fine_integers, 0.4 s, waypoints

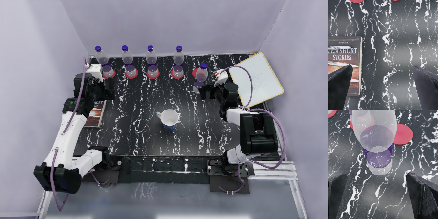R 404 -216 135, 88 41 -23, 42 -91 -1, 91. L 287 300 236, 84 1 -54, 1 -100 0, 90. Camera -214 -38 958, 49 5 -87, 6 -100 -3
40365,-21609,13452,-22171,-4831,-17487,9080,28711,29983,23623,-27523,-211,-15072,8988

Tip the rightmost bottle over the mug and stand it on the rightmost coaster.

40365,-21609,13452,-22171,-4831,-17487,9080,25963,31154,22969,-27870,-201,-14356,9080
